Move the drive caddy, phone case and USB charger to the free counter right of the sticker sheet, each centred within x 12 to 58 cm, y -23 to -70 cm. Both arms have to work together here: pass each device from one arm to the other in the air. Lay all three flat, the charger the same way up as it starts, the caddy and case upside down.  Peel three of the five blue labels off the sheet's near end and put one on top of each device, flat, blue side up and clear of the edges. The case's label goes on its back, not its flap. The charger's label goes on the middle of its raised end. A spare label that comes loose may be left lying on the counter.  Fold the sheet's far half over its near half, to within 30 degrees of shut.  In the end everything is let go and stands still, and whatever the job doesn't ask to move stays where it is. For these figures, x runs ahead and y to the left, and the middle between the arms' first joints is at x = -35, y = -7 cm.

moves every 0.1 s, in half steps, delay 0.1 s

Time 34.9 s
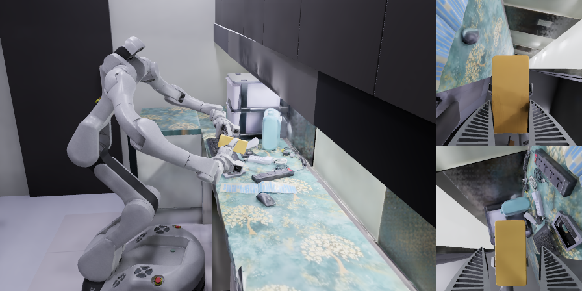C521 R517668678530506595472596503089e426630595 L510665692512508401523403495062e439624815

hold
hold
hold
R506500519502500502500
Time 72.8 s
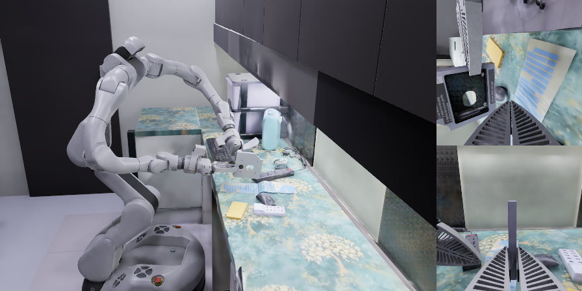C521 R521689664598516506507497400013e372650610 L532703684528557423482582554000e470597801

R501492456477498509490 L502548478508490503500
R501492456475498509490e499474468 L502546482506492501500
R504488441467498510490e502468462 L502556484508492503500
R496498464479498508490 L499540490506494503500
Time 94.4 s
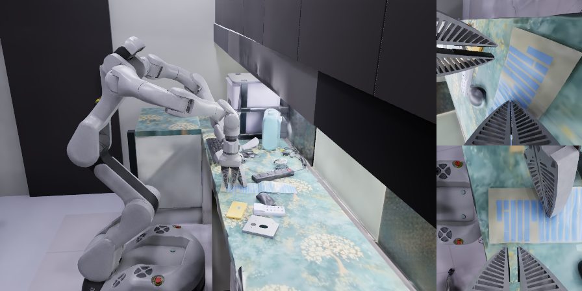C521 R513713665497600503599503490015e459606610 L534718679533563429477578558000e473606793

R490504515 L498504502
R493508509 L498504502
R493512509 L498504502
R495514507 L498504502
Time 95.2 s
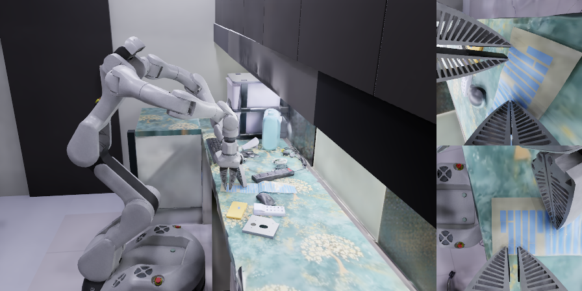C521 R511716669497600503599504490015e459608613 L534718679533563429477578558000e473606793

R496506502 L498504502
R498504502 L498504502
L498504502
L498504502
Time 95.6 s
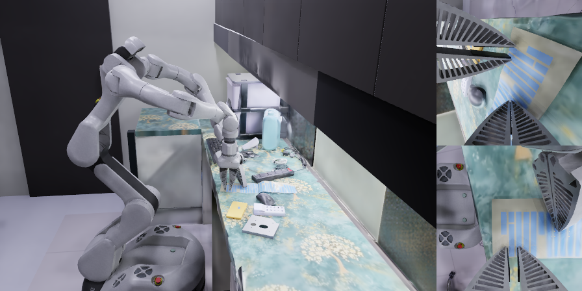C521 R511717669496600503599504490015e459609614 L534718679533563429477578558000e473606793

L498504502
L498504502
L498504502
L498504502
L498504502
R498502498 L498504502
R498504498 L498504502
R498506498 L498504502
R500506498 L498504502
R500506498 L498504502
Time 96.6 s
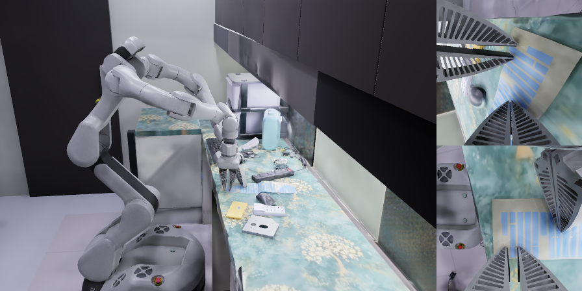C521 R510718669496600503599504490015e459610614 L534718679533563429477578558000e473606793

R500506498 L498504502
R500506498 L498504502
R500506498 L498504502
R500504498 L498504502
R500504498 L498504502
R500504498 L498504502
R500504498 L498504502
R500504498 L498504502
R500504498 L498504502
R500504498500498500492 L498504502
R500504498500498500492 L498504502
R502502498 L498504502
R500502498 L498504502
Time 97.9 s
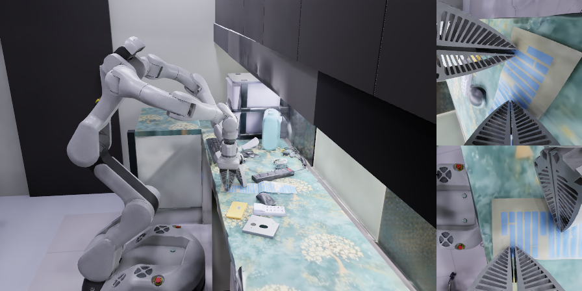C521 R511718669496600503599504489003e459610614 L534718679533563429477578558000e473606793

L498504502
L498504502
L498504502
L498504502
L498504502
L498504502
L498504502
L498504502
L498504502
L498504502
R500500498500500500512 L498504502
R500500498500500500512 L498504502
R502500498500498500509 L498504502
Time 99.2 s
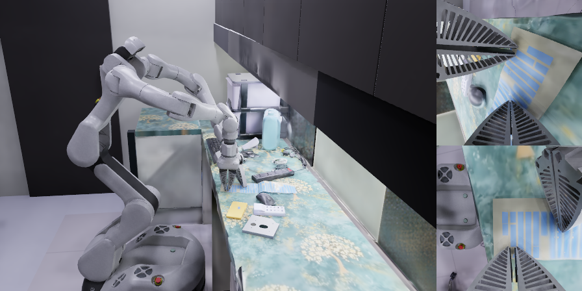C521 R511718669496600503599504490011e459610614 L534718679533563429477578558000e473606793

L500504502
L500504502
L498504502
L498504502
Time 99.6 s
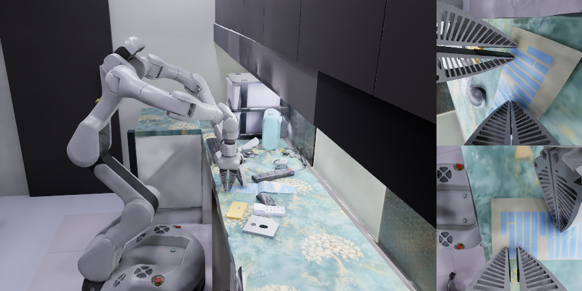C521 R511718669496600503599504490012e459610614 L534718679533563429477578558000e473606793

R498496498 L498504502
R498490498 L498504502
R498492498 L498504502
R502494500 L498504502
L498504502
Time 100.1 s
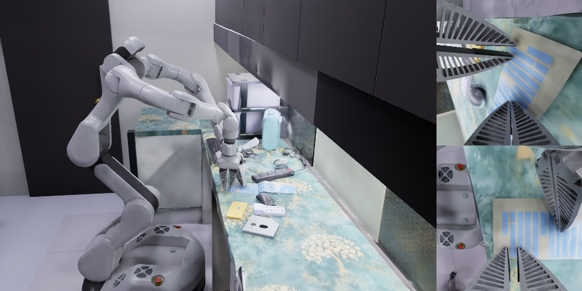C521 R511717669496600503599505491014e459609613 L534718679533563429477578558000e473606793

L498504502
L498504502
L498504502
L498504502
L498504502
L498504502
R498504500 L498504502
R498506500 L498504502
R498508500 L498504502
R498510500 L498504502
R496512500 L498504502
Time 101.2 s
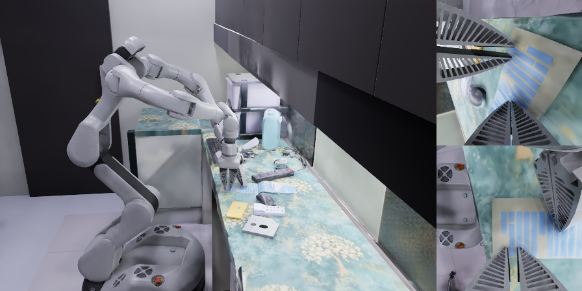C521 R511717669496600503599504491014e459609614 L534718679533563429477578558000e473606793

R496514500 L498504502
R496510500 L498504502
R498508500 L498504502
R498508500 L498504502
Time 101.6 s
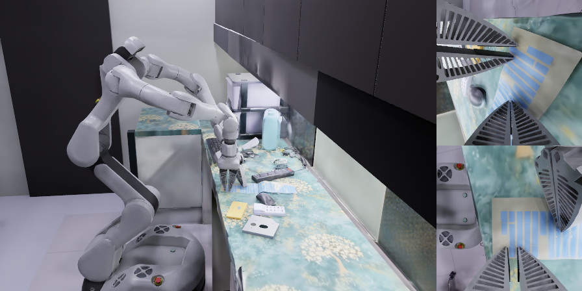C521 R511718669496600503599505490015e459610614 L534718679533563429477578558000e473606793

R498508500 L498504502
R498506500 L498504502
R498506500 L498504502
R498508500 L498504502
R498506500 L498504502
R498508500 L498504502
R498510500 L498504502
R498510500 L498504502
R496510500 L498504502
R496510500500500500492 L498504502
R498510500500500500492 L498504502
R500508500 L498504502
R498504498 L498504502
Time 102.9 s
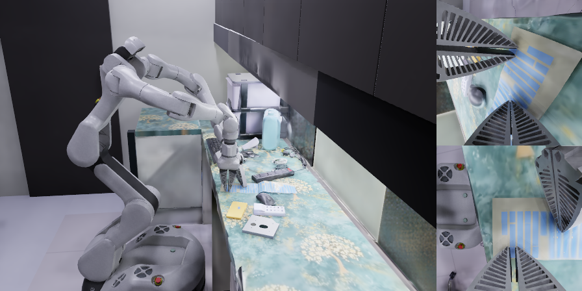C521 R511718669496600503599504490008e459609613 L534718679533563429477578558000e473606793

R498502498 L498504502
L498504502
L498504502
L498504502
L498504504
L498504504
L498504502
L498504502
L498504504
L498504504
R500490498 L498504502
R500478496 L498504502
R515474474498502498500 L498504504
R533474452497502494500 L498504504
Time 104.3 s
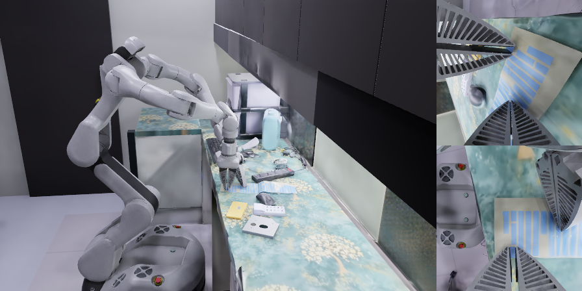C521 R511715667496600503599505490008e459608612 L534718679533563429477578558000e473606793

R542478441497500492500 L498504502
R548478438499500492500 L498504502
R535484456 L498504502
R537490452497500494500 L494504503
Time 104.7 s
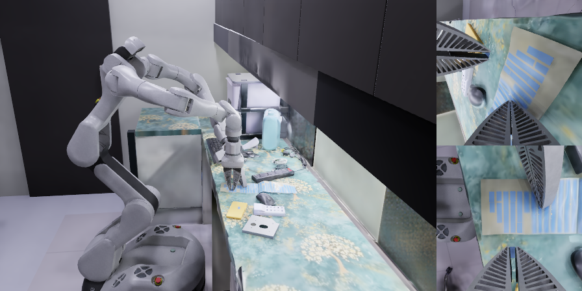C521 R518711656499600502599501490008e457604607 L534718679533563429477578558000e473606793

R542492441497500494500 L490504503
R547490436497500492500 L489504505
R547490434497500492500 L489504507
R545492435497500492500 L490504505
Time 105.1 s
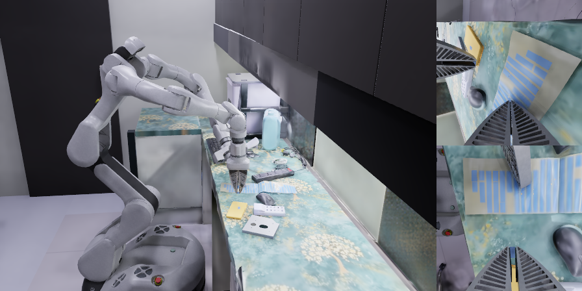C521 R526710644503600500599497490008e456602604 L531719679532563429477578558000e472606794

R547492433497500492500 L492502505
R529494457 L494502505
R529496457500500496500 L494502505
R538496444497500494500 L492502505
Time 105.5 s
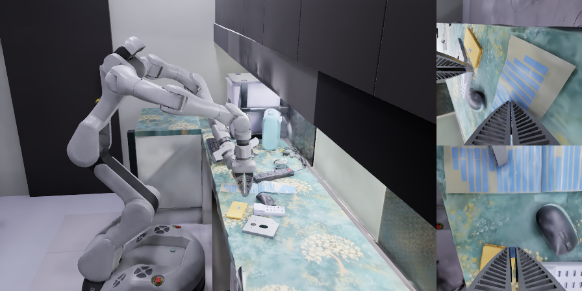C521 R531709636506600500599494490008e454601602 L530719679532563429477578558000e472606795

R540496439497500492500 L492502505
R535498450497500494500 L497502506
R529500455 L499502506
R524500463498500496500 L500502504
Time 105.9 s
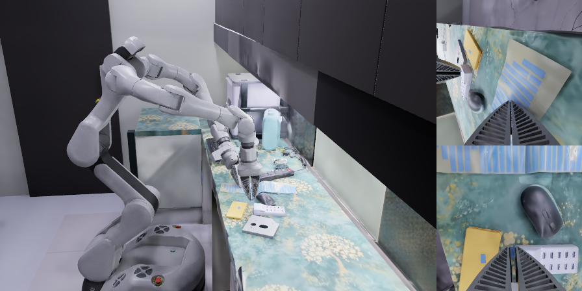C521 R538708626509600498599491489008e454601601 L529719679532563429477578558000e471606795

R519502472
R516504476
R508504483
R503510488
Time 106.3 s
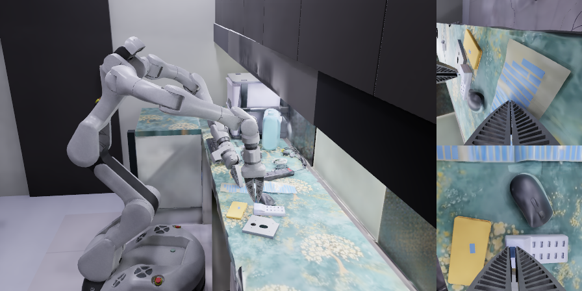C521 R541708622511599498599489489008e454601601 L529719680532563429476578558000e471606795

R503514488500498498500
R503514490
R503512490
R505512489
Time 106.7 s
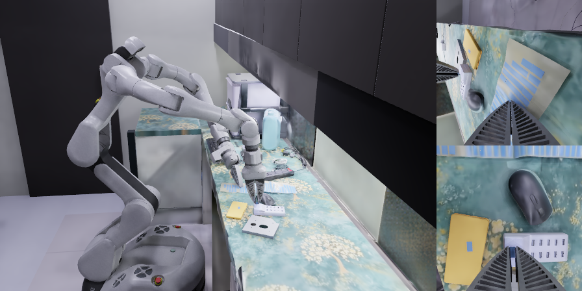C521 R542709620511599498599489489008e454602601 L529719680533563429476578558000e471606795

R505512489
R503510494
R502508496
R502506498
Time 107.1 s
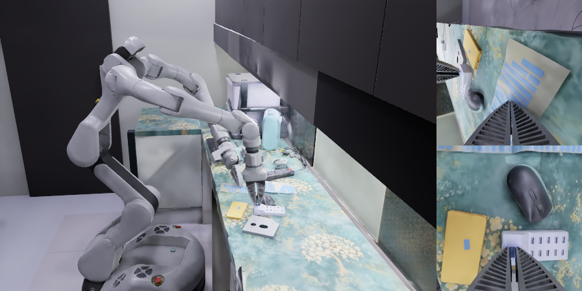C521 R542710619511599498599489489008e454603602 L529719680533563429476578558000e471606796

R502506498
R502504498
R502504498
hold
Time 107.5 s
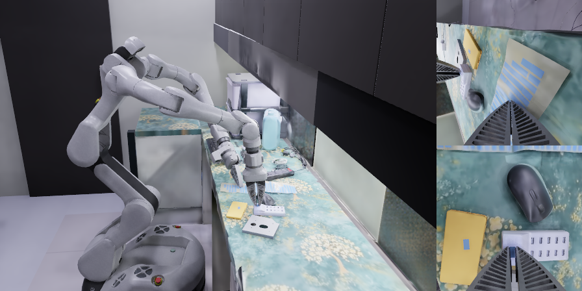C521 R542711619511599498599489489008e454603602 L529719680533563429476578558000e471606796

hold
hold
hold
R500500500498500498513 L500502500
R500500500498500498513
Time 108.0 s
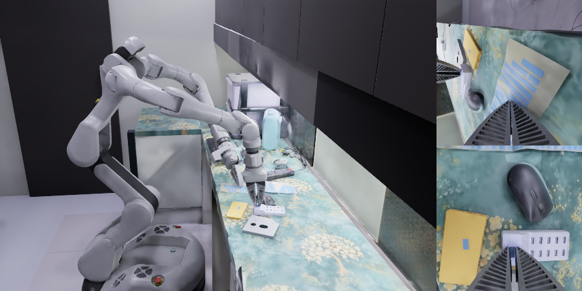C521 R543711619512599497599488490011e454603602 L529719680533563429476578558000e471606796

R498500498500500500509
R500500496
R491486513
R485474528500500502500
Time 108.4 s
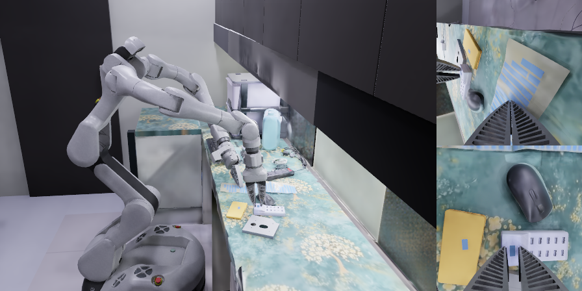C521 R542711620512599497599488490018e454603602 L529719680533563429476578558000e471606796

R479476547500500504496
R474488561500502504500
R476496559
R478496561502500504500
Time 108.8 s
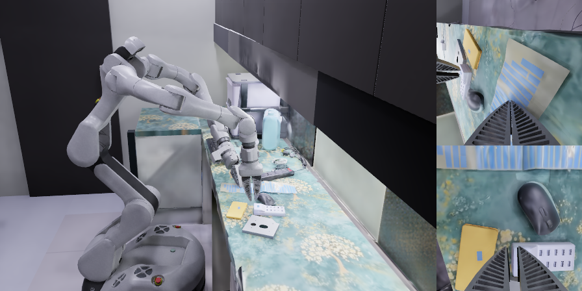C521 R536708631509600497599491489015e455601603 L529719680533563429476578558000e471606796

R475498567
R473500567502500504500
R471504568501500506500
R468506572501500506500
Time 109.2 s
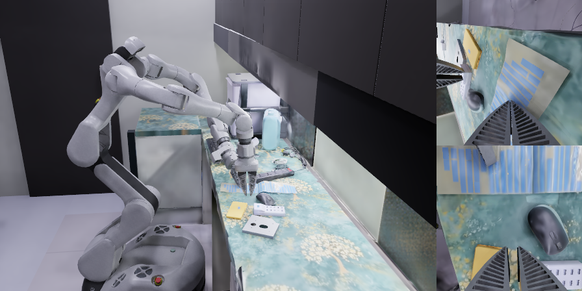C521 R533708641507600497599493489015e457602605 L529719680533563429476578558000e471606796

R464508576503498506500
R464512572
R465516570501500506500
R468514560501500506500
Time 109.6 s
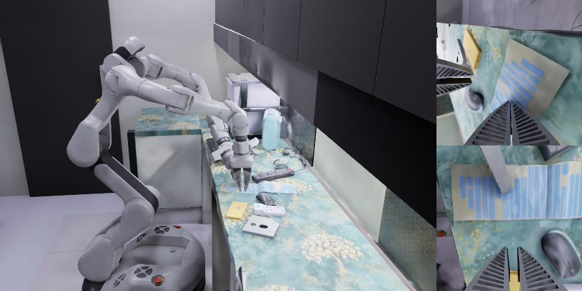C521 R526710656503600498599497490015e460604611 L529719680533563429476578558000e471606796

R473512551
R477512545502500504500
R478512541
R483510530
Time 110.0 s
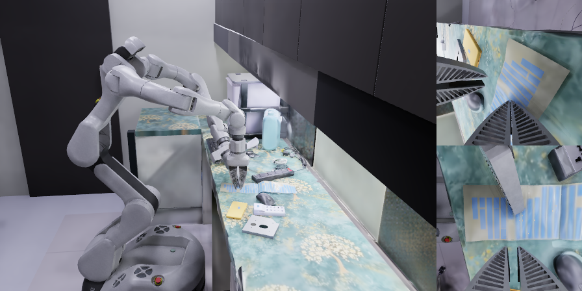C521 R523712664502600499599498490015e462606616 L529719680533563429476578558000e471606796

R484508524500502504500
R488504517
R491506511
R491510509
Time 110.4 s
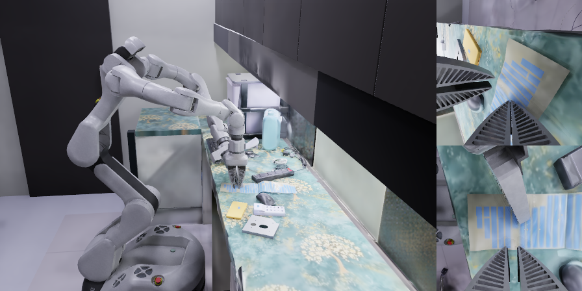C521 R522713666501600499599499490015e462607618 L529719680533563429476578558000e471606796

R491512509
R493512509
R493512509
R493510507
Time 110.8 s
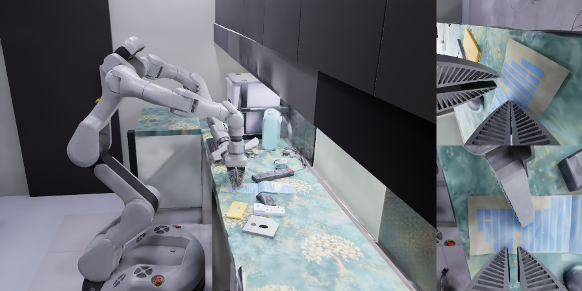C521 R521716668501600499599499490015e462608619 L529719680533563429476578558000e471606796

R495510507
R496506504
R496502504
R496500504
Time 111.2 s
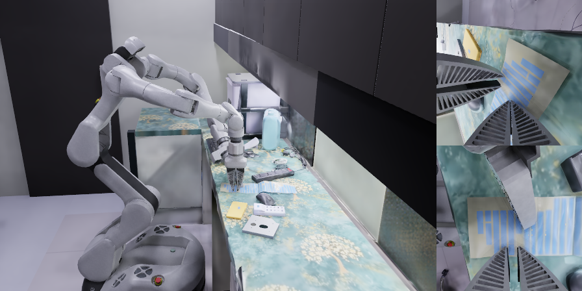C521 R521717668500600499599500489015e462609619 L529719680533563429476578558000e471606796

R496500504
R496500502
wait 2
R498504502
R498506502
R498508500
R500508498
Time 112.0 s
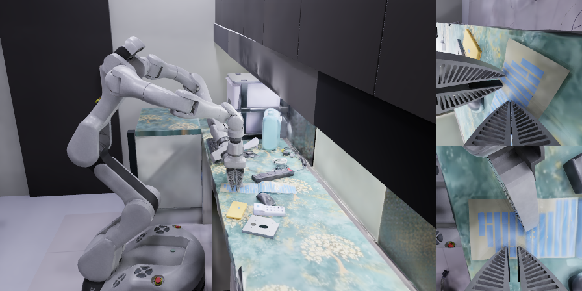C521 R520718669500600499599500489015e462610619 L529719680533563429476578558000e471606796

R500508500
R500508500
R500506500
R500506500
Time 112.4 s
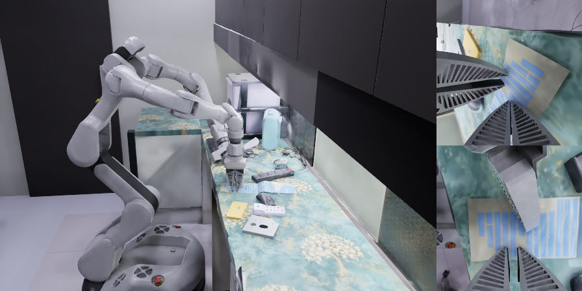C521 R520718669500600499599500489012e462610620 L529719680533563429476578558000e471606796

R500506500
R500506500
R500506500
R500506500
R500506500
R500506500
R500506500500498500492
R500506500500498500492
R498502498
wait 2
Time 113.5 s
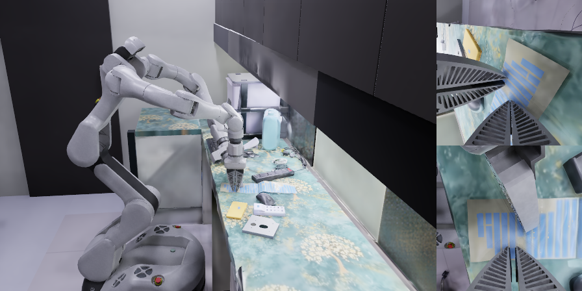C521 R520718669500600499599500489008e462610619 L529719680533563429476578558000e471606796

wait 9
R496498498 L500496500
R496498498 L500488500
R492498499 L500490500
R490498497 L504492498
R489498495 L506492497
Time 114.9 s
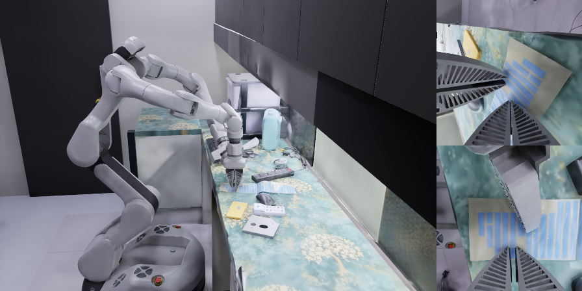C521 R518718669500600499599500490008e462610619 L528719680532563430476577559000e471606796

R490500497500498500500 L504492498
R492500497 L504492498
R492500497 L504494498
R490500497 L504496498
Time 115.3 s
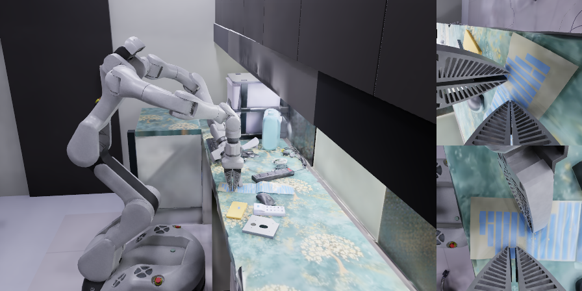C521 R517718669500600500600500491008e461610618 L528718680532563430476577559000e471605796

R490500497 L502496498
R496500496 L502496498
hold
hold
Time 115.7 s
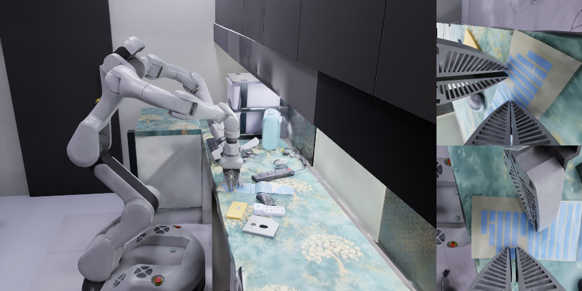C521 R516718669500600499600500491008e461610617 L529718680533563430476578559000e471605796

hold
R498500502
R497500506
R497500510
R497500512
R501500508
hold
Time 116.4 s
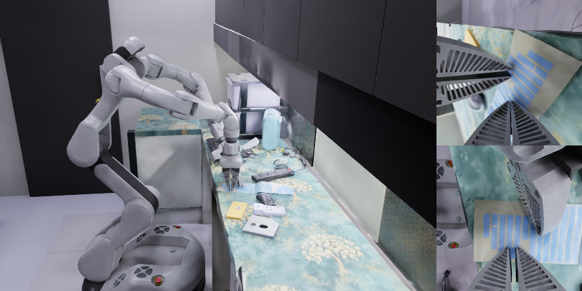C521 R515718671500600499600500491008e461610618 L529718680533563430476578559000e471605796

hold
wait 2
R502488498
R502476496
R511466473500504498500
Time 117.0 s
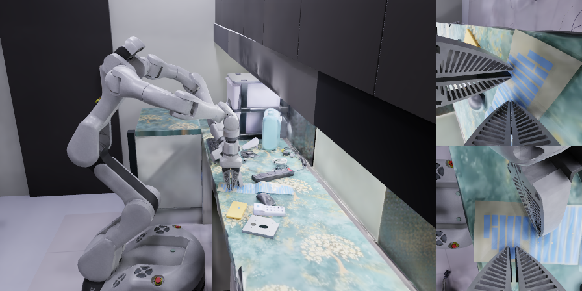C521 R515717671499600499600501491008e461609617 L529718680533563430476578559000e471605796

R523462449500508496500
R527466433498512496500
R527468431500512496500
R519476450500510496500
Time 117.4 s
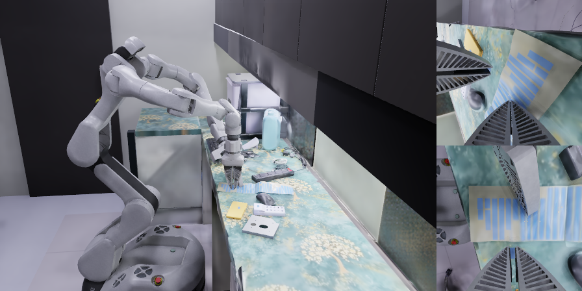C521 R518711659501600499599499484008e459606611 L529718680533563430476578559000e471605796

R521478451500508496500
R524480439500510496500
R527480431500512496500
R528484428500512496500
